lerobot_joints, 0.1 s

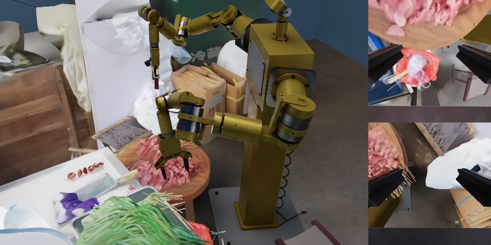R joints -47 41 85 -100 58 135 27, 430 -452 238, 1 2 -100, 5 -100 -2, 91. L joints -9 88 37 -71 -123 64 5, 376 130 110, -15 0 -99, -96 -25 15, 91. Camera 497 1558 1369, -9 -82 -56, -99 11 0
{"right_j1.pos": -46.5, "right_j2.pos": 41.3, "right_j3.pos": 85.2, "right_j4.pos": -100.0, "right_j5.pos": 58.2, "right_j6.pos": 135.3, "right_j7.pos": 27.1, "right_grip.pos": 100, "left_j1.pos": -9.0, "left_j2.pos": 87.8, "left_j3.pos": 37.4, "left_j4.pos": -70.6, "left_j5.pos": -122.8, "left_j6.pos": 63.6, "left_j7.pos": 5.4, "left_grip.pos": 100}

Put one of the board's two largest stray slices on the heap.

{"right_j1.pos": -46.5, "right_j2.pos": 41.3, "right_j3.pos": 85.2, "right_j4.pos": -100.0, "right_j5.pos": 58.2, "right_j6.pos": 135.3, "right_j7.pos": 27.1, "right_grip.pos": 100, "left_j1.pos": -11.2, "left_j2.pos": 90.7, "left_j3.pos": 43.7, "left_j4.pos": -67.8, "left_j5.pos": -124.8, "left_j6.pos": 58.8, "left_j7.pos": 10.6, "left_grip.pos": 100}
